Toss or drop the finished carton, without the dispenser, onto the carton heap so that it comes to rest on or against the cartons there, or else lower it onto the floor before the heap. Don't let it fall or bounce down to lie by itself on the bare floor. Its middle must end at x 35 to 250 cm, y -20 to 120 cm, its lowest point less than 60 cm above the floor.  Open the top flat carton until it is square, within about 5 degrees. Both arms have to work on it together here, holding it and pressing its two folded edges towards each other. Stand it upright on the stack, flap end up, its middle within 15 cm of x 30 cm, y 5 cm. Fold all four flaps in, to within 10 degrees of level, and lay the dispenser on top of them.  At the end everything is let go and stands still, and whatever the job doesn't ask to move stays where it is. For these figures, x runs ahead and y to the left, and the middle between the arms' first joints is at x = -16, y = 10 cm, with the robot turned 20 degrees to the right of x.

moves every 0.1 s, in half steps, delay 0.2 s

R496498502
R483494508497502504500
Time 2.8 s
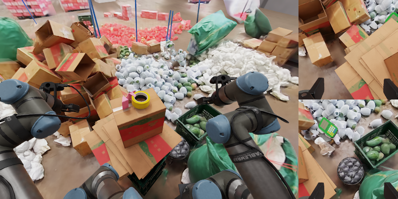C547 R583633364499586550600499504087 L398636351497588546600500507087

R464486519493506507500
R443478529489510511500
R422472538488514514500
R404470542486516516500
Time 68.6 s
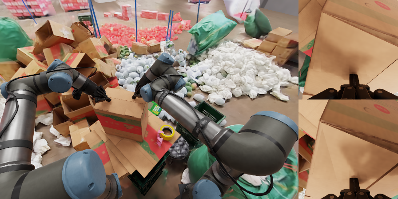C547 R478645385443582492514500401001 L442645379557581509485499599000

R518472496 L484470502
R516470496 L482470504
R512478499 L488478503
R516488498500496498514 L481488496
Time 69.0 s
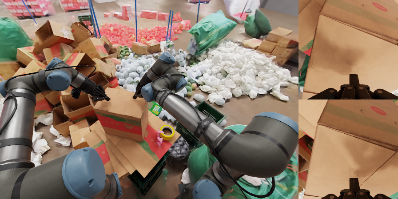C547 R480642384443582492514500401001 L441642380557581509485499599000

R524496495502492498513 L475496491
R532498494503490496513 L466496488
R533498494504492498500 L468494488
R533500494503492496500 L468494486
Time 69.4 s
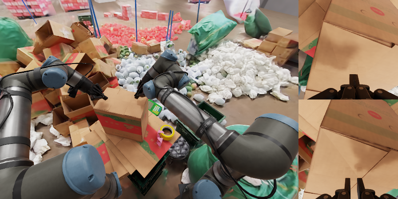C547 R483640383444583490517500402013 L437641379558581509485500599000

R528498495504492498500 L474494487
R527500493503492496513 L474494489
R530498494504492498513 L472494487
R533496494503492496512 L468494488
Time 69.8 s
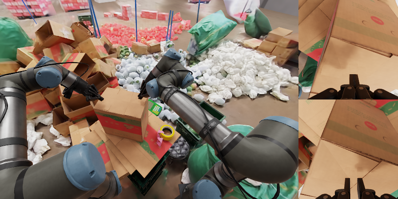C547 R489640382447584489523502403014 L432640377558581509485500599000

R532496494504490498500 L468494486
R532496494503490496500 L468494488
R528498495504492498500 L472496487
R528498495502494498513 L474496489
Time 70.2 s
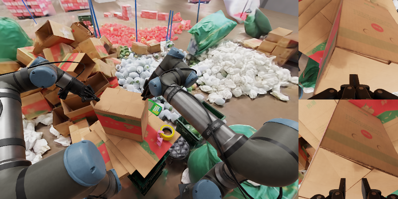C547 R494640381449585488528503404027 L427640375558581509485500599000

R530498494502492498513 L472494487
R533500494501492496513 L468494486
R532498494503490496500 L468494486
R532498494506492497500 L470496488
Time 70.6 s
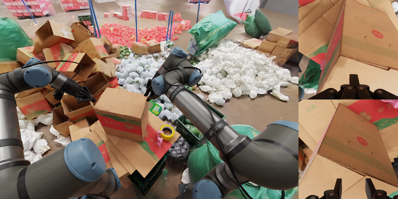C547 R500639380451586487533504406039 L422640373558581509485500599000

R528498495504492498500 L474496489
R528492495504492498511 L475490491
R528488495501492496511 L475484491
R528482495503490496510 L473478491
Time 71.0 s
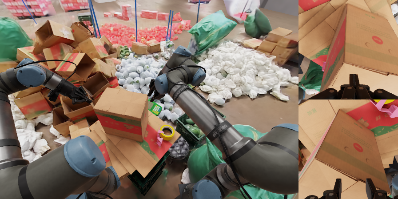C547 R505639379454588487538506408040 L417639371557581509485499599000

R528480495503490496500 L473480491
R518486498504494498500 L481486494
R518486498504494498511 L481488494
R520486496504494498511 L479484493
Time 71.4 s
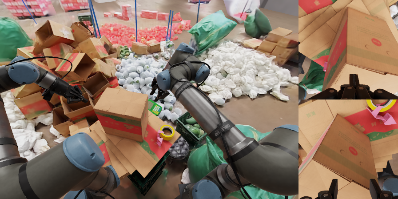C547 R510636378457589485544507410051 L412636369557581509485499599000

R528482495504490498511 L472480489
R528480495504492498500 L472480489
R520486498502494498500 L481486494
R510494499 L490492497
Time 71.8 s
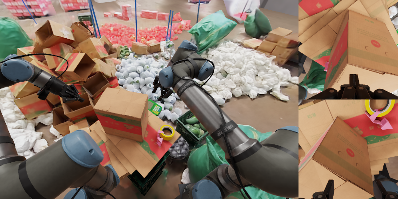C547 R513633377459590485548508413062 L409633368557581509485499599000

hold
hold
hold
R498512498502496498500
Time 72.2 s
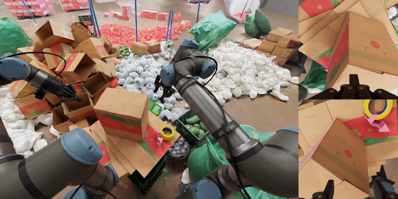C547 R515632377460590485550508414062 L407632367557581509485499599000

R495540491505488495500
R491582477511476489500
R491620463516462484500
R492648449520452481500
R499668440522444479500
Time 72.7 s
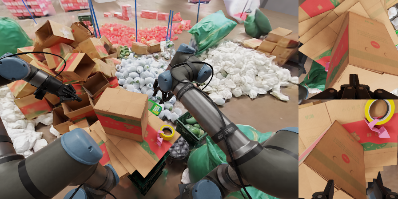C547 R514644373467593486561509421062 L407632367557581509485499599000

R507678431521440477500
R519676429521438477500
R529666428522440479500
R538650435520444479500
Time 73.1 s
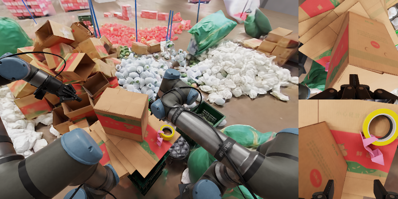C547 R514672363483598489584509446062 L407632367557581509485499599000

R539624443518452482500
R535594457512462486500
R523558473507476493500
R511526489503490496500
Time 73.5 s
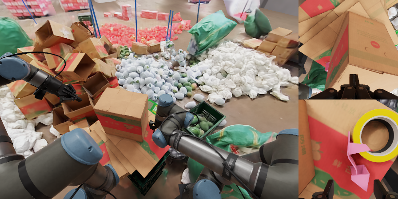C547 R521698352498600498597502478062 L407632367557581509485499599000

R502504498
hold
hold
hold
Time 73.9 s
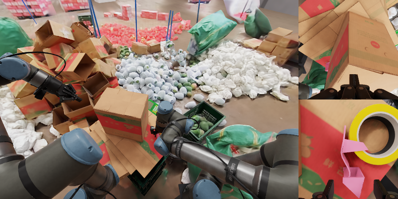C547 R523704349501600500599499485062 L407632367557581509485499599000

hold
R500512500
R500524500498498502500
R502534498
R502536498
R502536498
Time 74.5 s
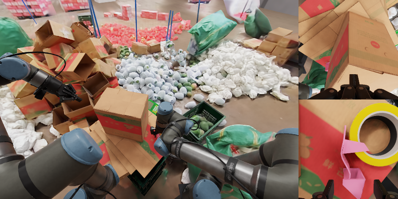C547 R523706350500600500599500485062 L407632367557581509485499599000

R502534498
R502528498
R502526498
R500524500
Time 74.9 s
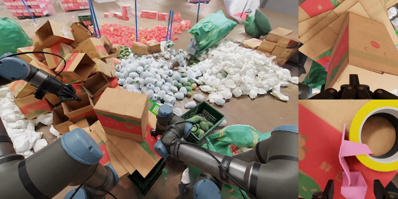C547 R523712349500600500599500486062 L407632367557581509485499599000

R502524498
R502522498
R502516498
R500512500
